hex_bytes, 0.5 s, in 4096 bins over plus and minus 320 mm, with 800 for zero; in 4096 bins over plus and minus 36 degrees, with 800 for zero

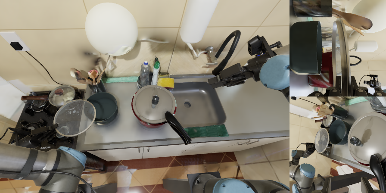R 264 391 294, -75 66 4, 65 73 22, 47. L -443 706 226, 81 -10 57, -9 -100 -5, 16. Camera 862, 3 86 51, 100 -3 0

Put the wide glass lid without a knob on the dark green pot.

8008008008008008007478F0799A4B7CD6767EFFED
